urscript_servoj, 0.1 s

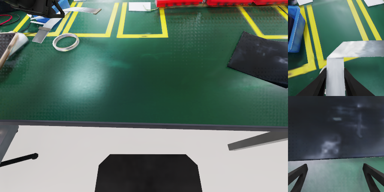R joints -56 75 57 -70 -75 65 57, 518 -471 19, 23 37 -90, 85 -53 0, 100. L joints 80 -60 -80 99 85 22 -53, 653 306 97, 61 -18 -77, -28 -96 0, 31. Torso joints 140. Base. Camera 220 27 321, 50 0 -87, 0 -100 0
servoj([-0.9803, 1.3081, 1.0032, -1.2261, -1.3152, 1.1295, 0.9873]) # right
rq_move(1) # right
servoj([1.3937, -1.0504, -1.3894, 1.7272, 1.4760, 0.3786, -0.9204]) # left
rq_move(175) # left
set_torso([0.140])
set_base([0.000, 0.000, 0.0000])

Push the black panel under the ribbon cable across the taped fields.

servoj([-0.9803, 1.3016, 1.0032, -1.2303, -1.3152, 1.1293, 0.9873]) # right
rq_move(0) # right
rq_move(186) # left
set_base([0.000, 0.000, -0.0004])
